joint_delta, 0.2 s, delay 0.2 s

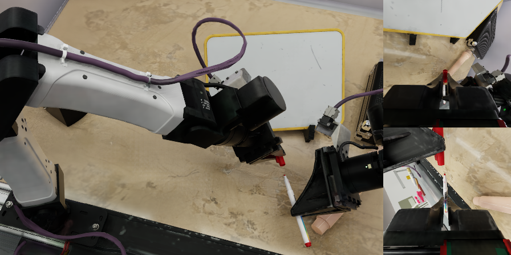R joints 19 69 34 -44 -48 4, 107 -133 96, -15 73 -66, 28 -61 -74, 9. L joints -63 94 55 -9 -13 -88, 204 -74 103, 50 -47 -73, 33 -68 66, 10. Camera -137 4 696, 50 12 -86, 25 -97 1

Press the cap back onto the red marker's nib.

R500500500500500500491 L500504503497499499490
